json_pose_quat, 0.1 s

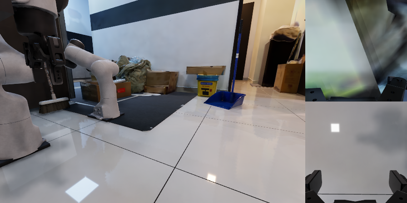R 330 -242 315, 0 0 -100, -100 0 0, 85. L -495 648 112, 0 -1 -100, -37 -93 0, 63. Camera 740 -413 347, -48 84 -24, 87 50 0
{"right": {"position": [0.330, -0.242, 0.315], "rotation": [0.003, -0.708, 0.706, -0.001], "gripper": 0.085}, "left": {"position": [-0.495, 0.648, 0.112], "rotation": [0.002, 0.982, -0.187, 0.003], "gripper": 0.063}}

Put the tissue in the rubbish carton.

{"left": {"position": [-0.498, 0.650, 0.115], "rotation": [-0.001, 0.983, -0.185, 0.004]}}
